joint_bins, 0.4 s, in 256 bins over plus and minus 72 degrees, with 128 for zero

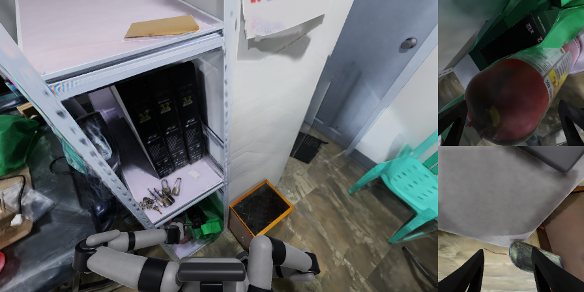R joints -16 57 -97 -118 -69 61 -54, 144 -174 241, 10 -23 -97, 89 46 -2, 46. L joints -85 72 -113 -141 14 53 4, 302 185 523, 58 2 -82, -82 2 -57, 89. Camera -88 -32 1579, 64 2 -76, 1 -100 -2

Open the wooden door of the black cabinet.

113 97 117 148 109 149 89 129 128 128 128 128 128 128 128 252
